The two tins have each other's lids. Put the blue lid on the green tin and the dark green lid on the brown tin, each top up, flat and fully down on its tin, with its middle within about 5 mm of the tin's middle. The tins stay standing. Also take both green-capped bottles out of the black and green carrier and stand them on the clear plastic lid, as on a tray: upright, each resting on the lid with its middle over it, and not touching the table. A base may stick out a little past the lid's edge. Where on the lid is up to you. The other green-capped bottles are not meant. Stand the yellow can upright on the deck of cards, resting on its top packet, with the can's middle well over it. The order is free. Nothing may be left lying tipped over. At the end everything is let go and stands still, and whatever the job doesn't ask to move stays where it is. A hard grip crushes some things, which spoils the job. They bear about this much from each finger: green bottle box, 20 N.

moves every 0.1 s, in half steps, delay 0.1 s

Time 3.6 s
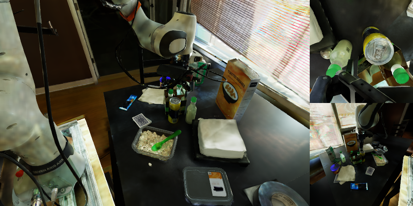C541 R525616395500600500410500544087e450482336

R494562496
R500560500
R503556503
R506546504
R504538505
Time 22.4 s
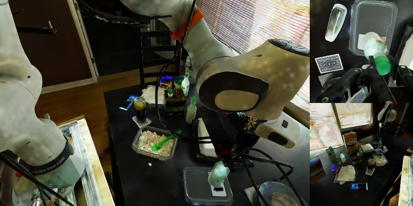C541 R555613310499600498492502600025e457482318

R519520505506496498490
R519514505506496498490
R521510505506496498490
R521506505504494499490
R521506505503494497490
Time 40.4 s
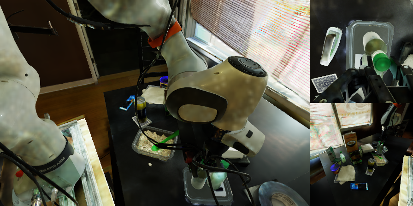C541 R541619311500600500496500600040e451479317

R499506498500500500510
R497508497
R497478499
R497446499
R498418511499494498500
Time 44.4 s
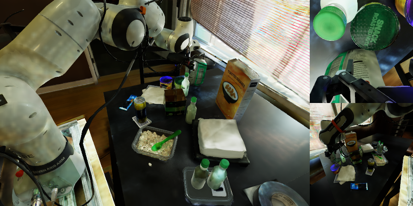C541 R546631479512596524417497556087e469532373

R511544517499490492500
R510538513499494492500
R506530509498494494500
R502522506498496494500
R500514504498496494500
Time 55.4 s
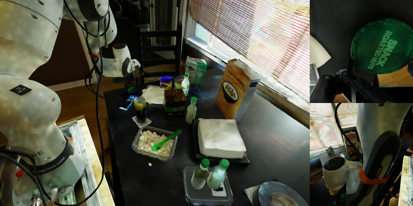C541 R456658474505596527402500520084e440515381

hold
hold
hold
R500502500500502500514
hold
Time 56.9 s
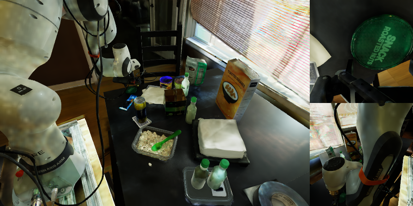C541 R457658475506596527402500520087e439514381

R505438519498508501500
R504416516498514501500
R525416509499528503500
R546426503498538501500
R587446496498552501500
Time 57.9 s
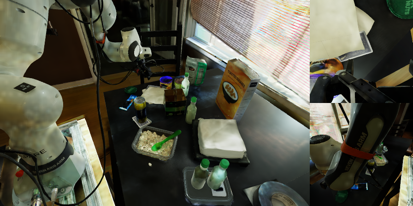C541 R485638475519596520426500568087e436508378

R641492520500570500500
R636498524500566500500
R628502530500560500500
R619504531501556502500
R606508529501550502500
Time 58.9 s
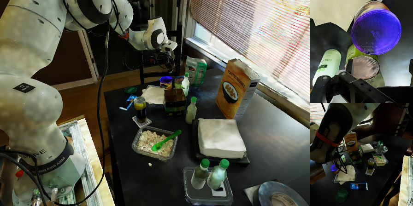C541 R525630478528596504485501599087e444523384

R542534507501530502500
R529548502501532502500
R511556496501524504500
R502558493501514502500
R496550489499508503500
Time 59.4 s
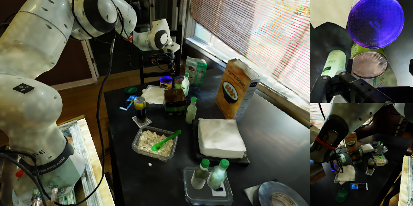C541 R529635477529596499501500600087e446529386

R494540490
R493532492
R494530491
R497524493
R500522494
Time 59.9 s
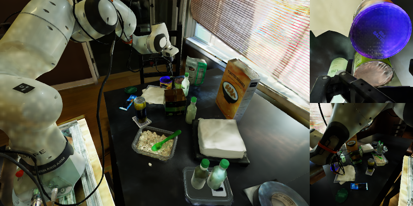C541 R527639476528596498503501600087e445531386

R502518495
R502516495
R503516497
R502516495
R503514497
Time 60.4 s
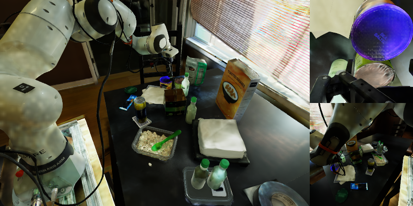C541 R527640475528596498503501600087e445531387

R504510499
R502506499
hold
hold
hold
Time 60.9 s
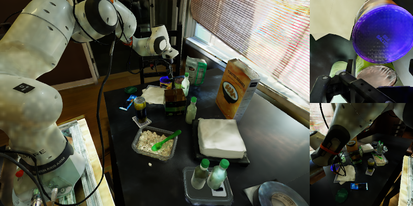C541 R527641475528596498504501600087e445532387

hold
R503510503
R505522502
R503524503
R504524505
R498516507
R495510509
R491504510
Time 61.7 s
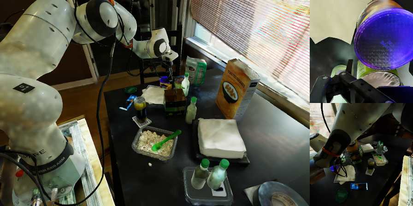C541 R527645474528596498504501600087e445533387

R487502510
R482502509
R481502507
R483502507
R486502503
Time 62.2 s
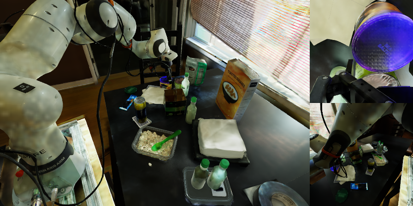C541 R525645475528596498503501600087e445533387

R488502503
R489502500
R492502501
R492500501
R492500501
R492500501
R492500501
R496500500
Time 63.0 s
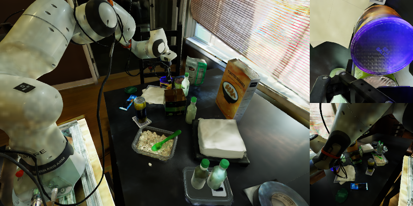C541 R524645475528596498503501600087e444533387

hold
hold
hold
R499498498501500502481
R499498498501500502481
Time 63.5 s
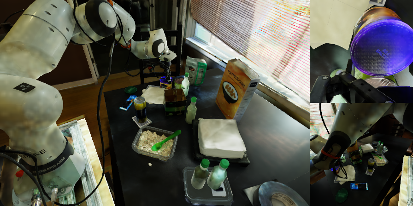C541 R524645475528596498503501600085e444533387

R499498498501500502483
R499498498501500502483
R499498498501500502483
hold
R502472499
R502444499
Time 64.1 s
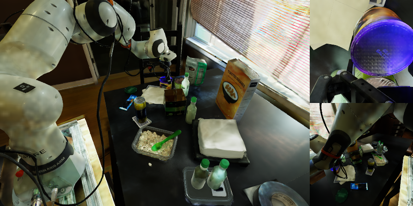C541 R524645475527596499504500600085e444531387

R503416501500486500490
R504396499497476499490
R515412500496456500490
R524436501494442500490
R546478508494434500490
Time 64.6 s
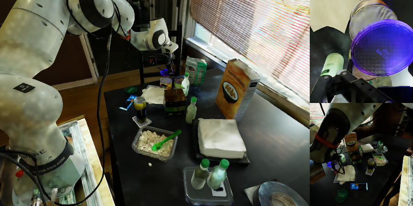C541 R525629478527596505488498599085e446525384

R566512515495432498490
R575534522497436497490
R578544530499442496490
R571546534500450494490
R566544537500456494490
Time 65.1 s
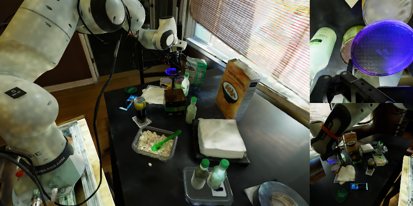C541 R535631479522597514453498588085e455526380

R558544533500460494490
R555544530500460494490
R550548519498460494490
R549552511498458494490
R540552499496466495490
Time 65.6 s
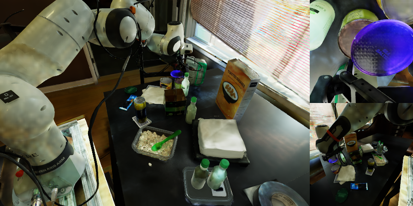C541 R542636482519596520434498575085e462535379

R534548493496474495490
R526542490498484494490
R519536493498488494490
R515530494498492494490
R512528493498494494490
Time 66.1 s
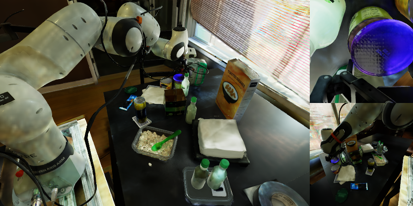C541 R545641480517596521427498568085e465539378

R512524493498494494490
R510522494498494494490
R510520494496494495490
R510518494497496497490
R510518494497496497490
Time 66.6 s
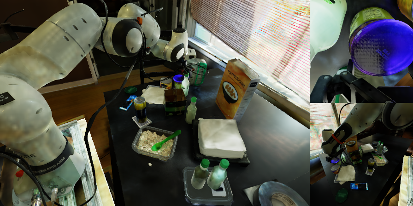C541 R545642480517596521427498568085e466540378

R510518494497496497490
R509516496497496497490
R508512499
R508504503
R507500506
R504498505
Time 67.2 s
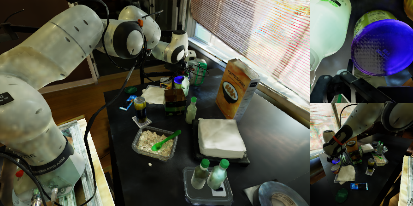C541 R546645479518596520425500567085e466541378

hold
hold
hold
hold
hold
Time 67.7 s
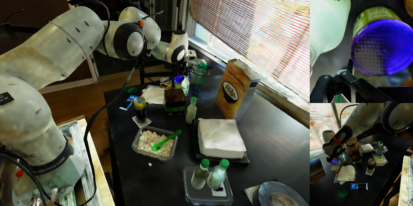C541 R547645479518596521425500567085e466542378

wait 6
R499498498500500500514
hold
hold
hold
hold
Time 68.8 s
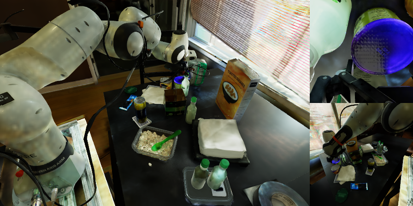C541 R547645479518596521425500567087e466542378

hold
R501496502
R501494504
R503492503
R504492505
R504492505
R504492505
R505494507
R505494507
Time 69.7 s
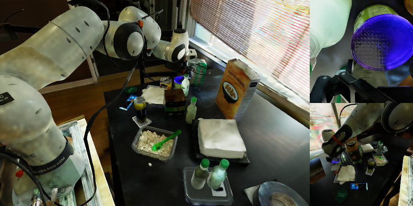C541 R547643480518596521425500567087e466542378

R508490510
R510488513
R500468517
R490450519
R474442517500502500500
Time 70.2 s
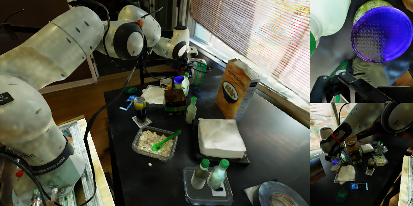C541 R548638482518596521425500566087e465541378

R459438512500506500500
R445454502498508501500
R434474491496510501500
R411494481496510501500
R392508478498512501500
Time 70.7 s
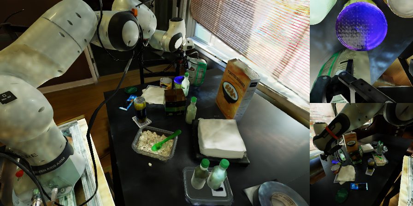C541 R539631485518596521426500567087e461533379

R366514471499514498500
R345516466499516498500
R328514462499516498500
R322510458500516500500
R328508456500516500500
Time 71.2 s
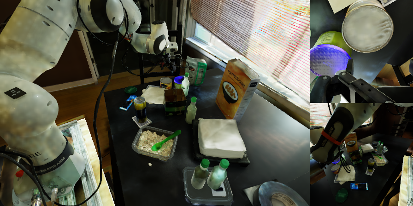C541 R513635485520596519431500572087e448521381

R336506455500516500500
R350506458502516499500
R361504462502514499500
R375504467502514499500
R384504472502512499500
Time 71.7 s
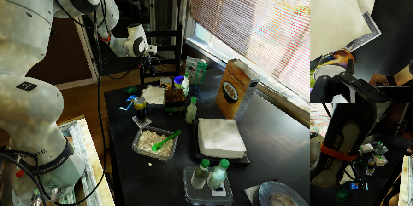C541 R485638481521596516436501577087e433512381

R397506478504512499500
R407508481504510499500
R419518480504510499500
R430528480504510499500
R451538478504510499500
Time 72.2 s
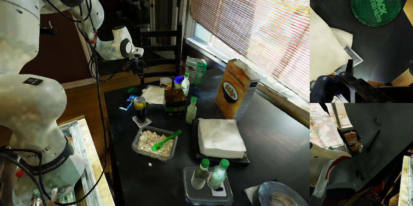C541 R467641478522596515441501581087e424509381

R466548479504510499500
R483554483504508499500
R494560485504508499500
R500556489504506499500
R501550491504504499500
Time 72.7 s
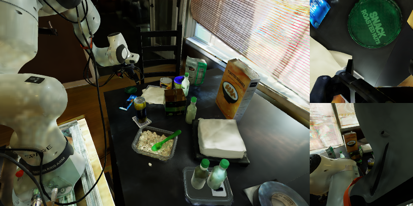C541 R463650474522596514444501583087e421512383

R500540494
R499532496
R497526497
R497522497
R496516500
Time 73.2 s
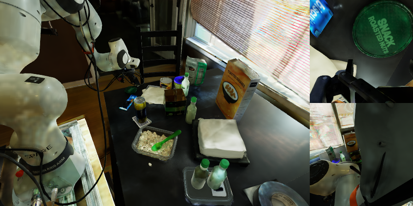C541 R464655472523596513444502583087e420514385

R496512501
R494510502
R495508504
R494508502
R494508502
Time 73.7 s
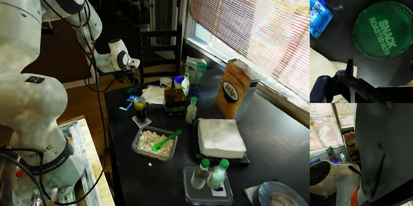C541 R464655472523596514444501583087e420515385

R494508500
R494504500
R494502502
R494500502
R496498501
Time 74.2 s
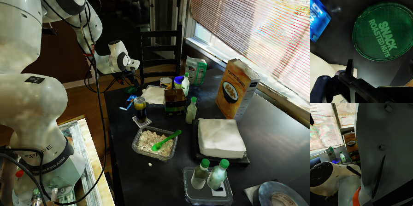C541 R464656472523596515445500584087e420516385

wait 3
R501510502
R503522501
R501526502
R501526502
R498522501
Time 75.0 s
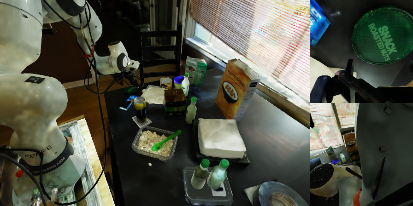C541 R463659472523596515445500583087e420516386

R496516501
R494510500
R493506498
R492504497
R491504495
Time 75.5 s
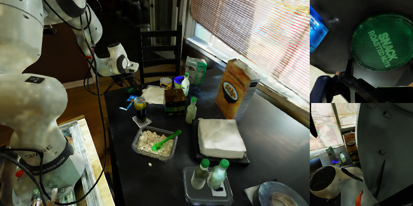C541 R462660471523596515445500583087e420518386

R493504492
R493502494
R495502493
R498500494
R499500496
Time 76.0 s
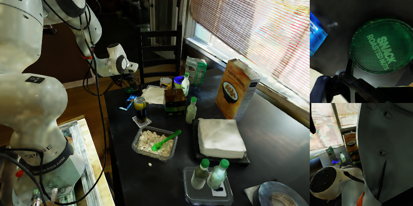C541 R461661471523596515445500583087e420518386

R499500496
R499500496
hold
R503498497
R503498497
R503498497
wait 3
